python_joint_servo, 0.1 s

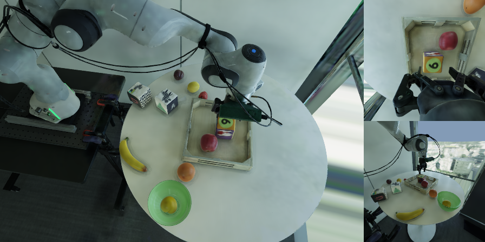R joints 4 49 -5 -72 5 119 -92, 751 12 128, 0 1 -100, -100 -2 0, 88. Camera 638 -479 874, -8 51 -86, 99 17 1
arm.servo_j([0.074, 0.847, -0.094, -1.248, 0.094, 2.083, -1.602])
arm.gripper.move(0.088)

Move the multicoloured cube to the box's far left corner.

arm.servo_j([0.081, 0.912, -0.090, -1.216, 0.085, 2.114, -1.592])
